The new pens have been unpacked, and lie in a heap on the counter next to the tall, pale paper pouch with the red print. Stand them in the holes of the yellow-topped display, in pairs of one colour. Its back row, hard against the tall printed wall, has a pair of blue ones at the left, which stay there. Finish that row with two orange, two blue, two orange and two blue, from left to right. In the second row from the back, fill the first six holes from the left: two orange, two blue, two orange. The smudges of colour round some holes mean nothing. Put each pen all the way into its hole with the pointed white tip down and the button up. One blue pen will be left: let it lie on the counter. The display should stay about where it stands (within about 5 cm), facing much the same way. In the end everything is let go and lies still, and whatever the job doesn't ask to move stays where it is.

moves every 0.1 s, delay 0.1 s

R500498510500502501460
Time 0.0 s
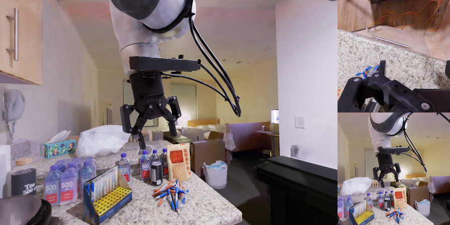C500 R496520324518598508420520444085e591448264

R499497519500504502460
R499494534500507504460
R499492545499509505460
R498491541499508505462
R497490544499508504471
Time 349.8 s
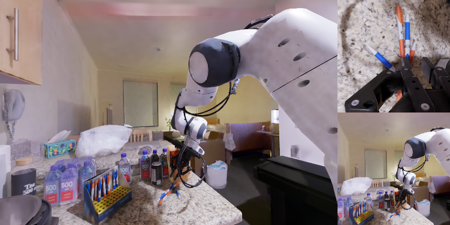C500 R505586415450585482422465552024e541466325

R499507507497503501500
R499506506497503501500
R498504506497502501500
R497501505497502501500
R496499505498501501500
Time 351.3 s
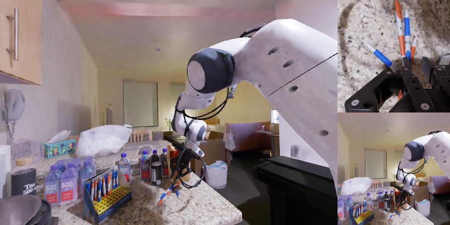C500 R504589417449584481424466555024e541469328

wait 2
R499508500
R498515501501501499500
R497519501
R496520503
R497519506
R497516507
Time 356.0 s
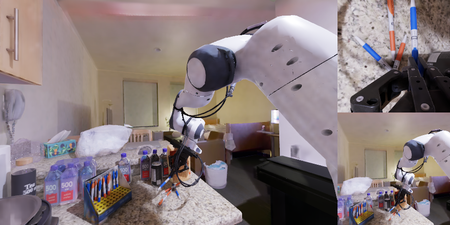C500 R502583421450585486421461547009e541467325

R502419488514481502492
R503422489516479502492
R504425490517479501492e549469469
R505449491512485500492e538478479
R505471492507491500492
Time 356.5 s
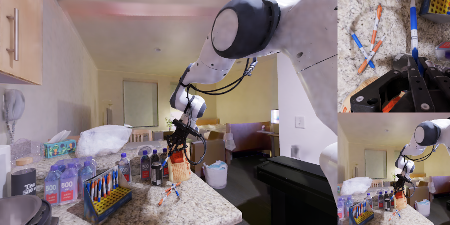C500 R501556420450586491415452522009e553455315

R505490494503495499492
R506501497501497498492
R506504499500498497492
R506503501500499497492
R505501502
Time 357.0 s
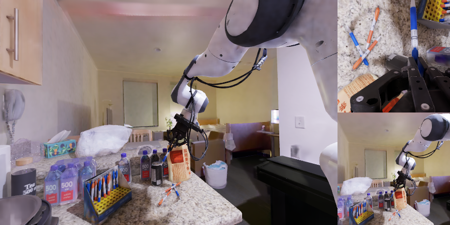C500 R501549417449586492414450513009e559452312

R504500502
R502499502
R500498502
R499498501
R499498501
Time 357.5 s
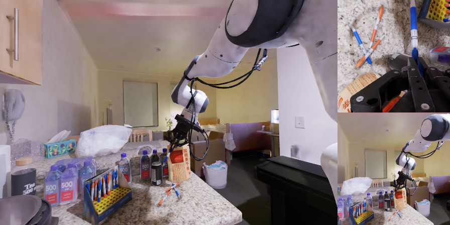C500 R502549418450586492413451512009e559452312

R499498501
R499498501
hold
hold
hold
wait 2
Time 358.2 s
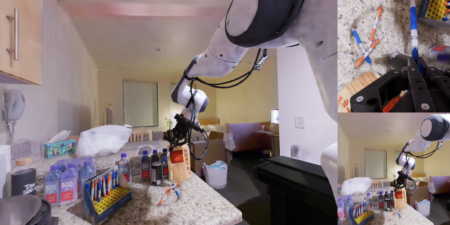C500 R502549418450586492414451513009e559452312

R490501497504494503492
R479502495508489506492
R469503492512484509492
R463503492515482512492
R464504490517481512492
R465505488518481513492
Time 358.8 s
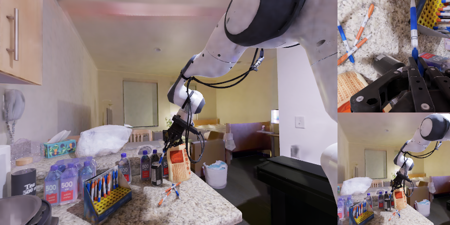C500 R493549416446584492416445494009e558452311

R467504486519481513492
R468502484519482513492
R469501481520483512492
R470499479521483512492
R471499476522484511492
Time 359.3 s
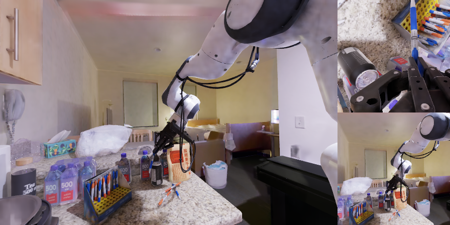C500 R479550411436577495430439462009e557452310

R473499475522484511492
R475499473522485511492
R477500473523486510492
R479501472524487509492
R480502470525487508492
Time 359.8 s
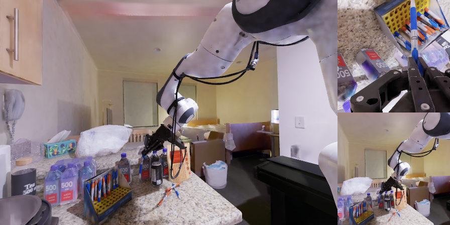C500 R467549403427569499449445434009e558451307

R481503469525488508492
R482504468525488507492
R483506468526489506492
R484508468526490506492
R483510469527490505492
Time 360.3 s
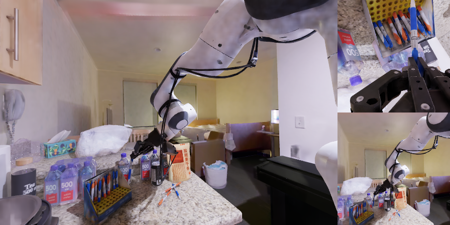C500 R456549392420559505467463413009e559450303

R482512470527491504492
R477515475526492503492
R473517479525493502492
R481517488519495500492
R482520496515497499492
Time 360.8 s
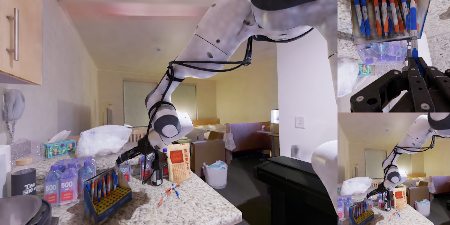C500 R446550382414550511480487403009e557450301

R482520504513499498492
R480519507512500499492
R485517507509501498492
R487518507506501498492
R490517509505501498492
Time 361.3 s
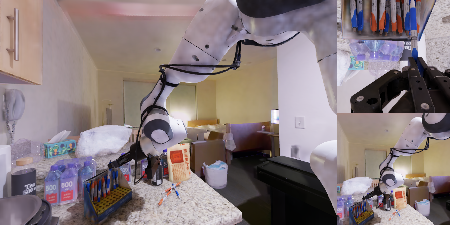C500 R438554380413547513485500401009e550452302

R491516509504501498492
R492515508504501498492
R492515507504501499492
R493514507503502499492
R494514506503502499492
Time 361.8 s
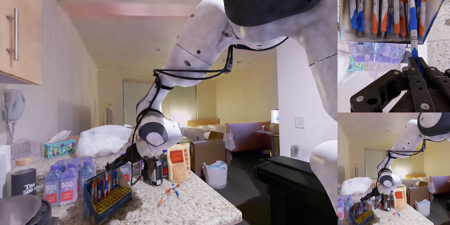C500 R434556382413547514485502401009e546454303

R495513506503501499492
R496513506503501499492e491506506
R497511505503501499492e493505505
R500510505503501499492
R503509507503502499492
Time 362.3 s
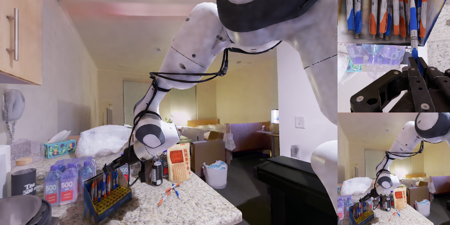C500 R432558382413547513486502401009e544455304

R504509507503502499492
R504509507503502499492
R503509505502502499492
R502506503
R501503501
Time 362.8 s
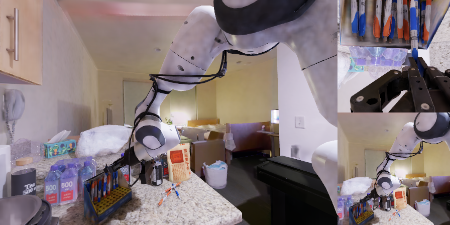C500 R432560383413547515485504401009e543456305

hold
hold
hold
hold
hold
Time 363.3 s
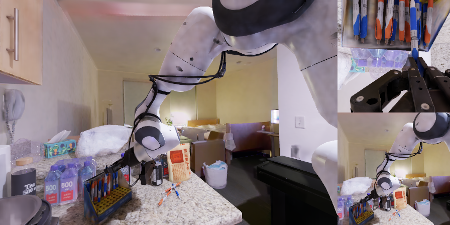C500 R432560383413547516484505401009e543456305

hold
R497501501
R494502502
R492503504
R493504504
R493507504
R494510504
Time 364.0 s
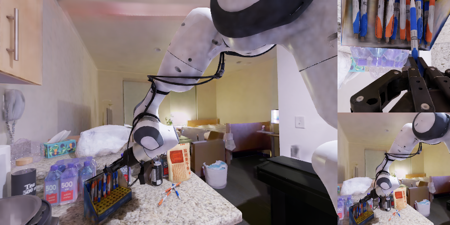C500 R431560384413547516484505401009e542457305

R493511503
R494510503
R495507502
R496504502
R497502502
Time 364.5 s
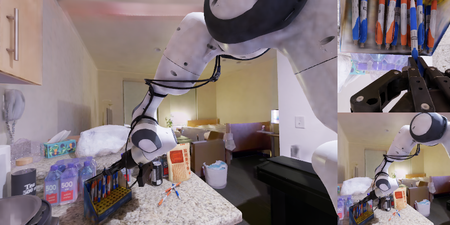C500 R429563385414548517484505401009e540458306

R498501501
R498501501
hold
hold
R499501500
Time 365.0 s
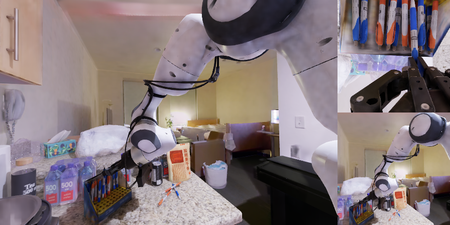C500 R429563385414548517484505401009e539459306

R499502500
R499501500
hold
hold
hold
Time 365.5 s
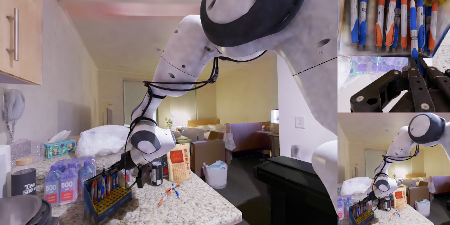C500 R428564385413547516484505401009e538459306

hold
R500501501
R500502501
R500503500
R500504500
R500504500
R500504500
R500504501
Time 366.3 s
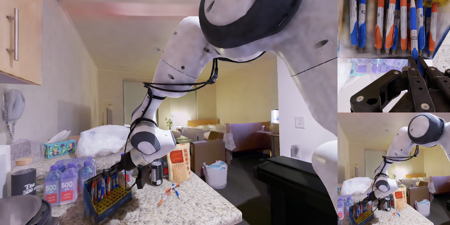C500 R428565385413547516484504401009e538460306

R500505501
R501504501
R501502501
hold
hold
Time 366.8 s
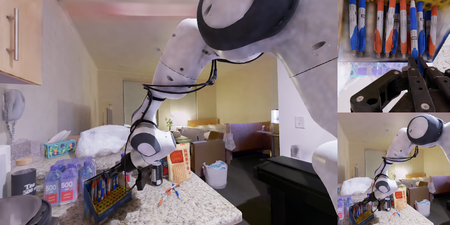C500 R428566385413547516484503401008e537460307

hold
R500503501
R500505501
R500507501
R500509501
R500508501
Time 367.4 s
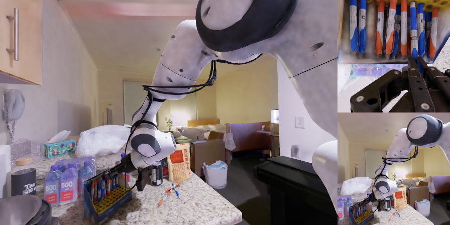C500 R428568385413547516484504401008e537461307

R499507501
R500505501
R500503501
hold
hold
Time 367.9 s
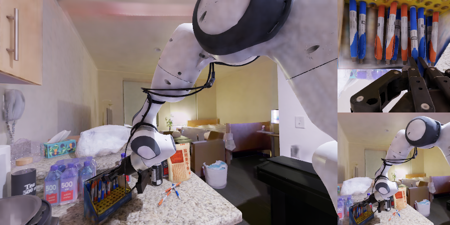C500 R428569385413547516484504401008e536462308

hold
R500501500500500499514
R500501500500500499508
R500501500500500499508
hold
hold
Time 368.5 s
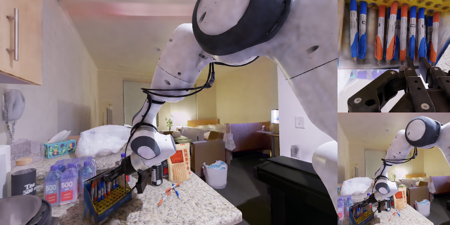C500 R428570385413547516484504401016e535462308

hold
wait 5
R502496499
R504491498
R510483497501499499500
R516475495501498498500
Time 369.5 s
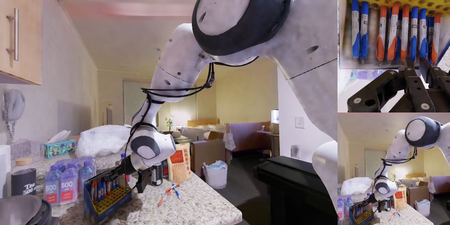C500 R428570386414548516484505401017e535462308

R529468492504496493507
R541464488506493489507
R549464487508491486500
R553466486508489485500
R540476485505492489500
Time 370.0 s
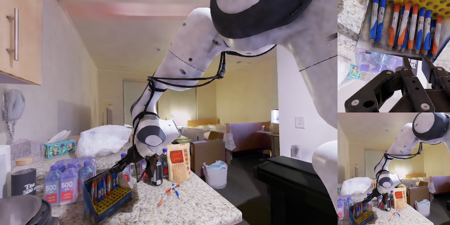C500 R436562388419556516492515402024e542457305

R540481485505491489500
R542486486506489486500
R545488488507487483500
R546488490508487483500
R544490489508488483500
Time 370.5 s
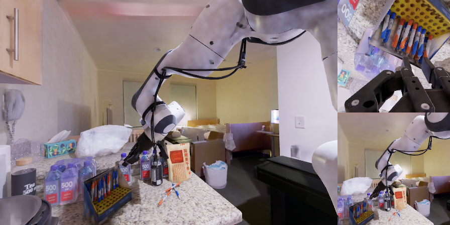C500 R452554390431571513512529405024e555451302

R543494488509489483500
R540499488509489482500
R538503488509489482500
R536507489509490482500
R536509490510491481500
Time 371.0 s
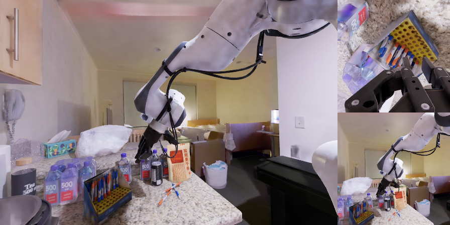C500 R465553391449585516535537414024e563448300

R535511491510491481500
R534512492510492481500
R533513492509492481500
R532514492509492481500
R530516492509492480500
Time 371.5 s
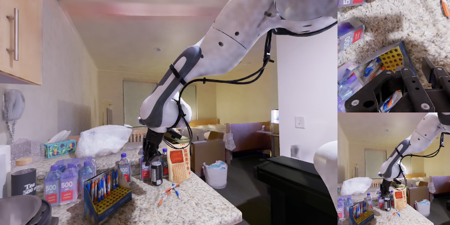C500 R475557392471592526556538426024e566447299

R530518492508492479500
R529522492508493478500
R528524493508494478500
R525530495508495477500
R523534497508495477500
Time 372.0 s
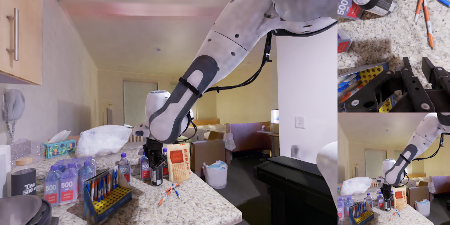C500 R483563392491592537573532440024e565448300

R520539498509496476500
R516542500509496476500
R511542502510497477500
R507539502509498479500
R504534503508499481500
